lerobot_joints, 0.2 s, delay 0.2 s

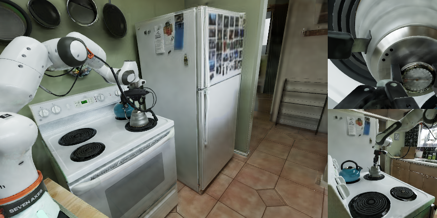R joints 15 41 -5 -83 12 134 -30, 750 162 440, 15 11 -98, -56 83 1, 34. Camera -76 -599 837, 78 51 -36, 52 -85 -8
{"j1.pos": 14.8, "j2.pos": 41.2, "j3.pos": -4.9, "j4.pos": -82.5, "j5.pos": 12.0, "j6.pos": 134.2, "j7.pos": -30.4, "grip.pos": 38}

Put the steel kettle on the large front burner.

{"j1.pos": 14.7, "j2.pos": 43.2, "j3.pos": -4.9, "j4.pos": -80.0, "j5.pos": 12.1, "j6.pos": 134.8, "j7.pos": -30.3, "grip.pos": 0}
